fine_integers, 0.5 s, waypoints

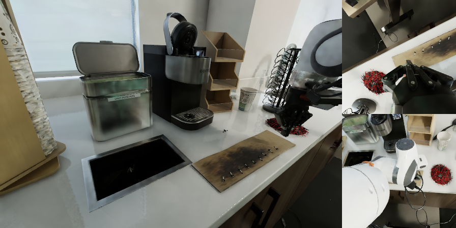R 408 -130 58, 1 1 -100, 47 88 1, 4. Camera 262 484 331, 74 -53 -42, -56 -83 4
40783,-13008,5841,7681,30438,195,432

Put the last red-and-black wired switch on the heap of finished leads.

43584,-26271,7968,7897,30362,17,40
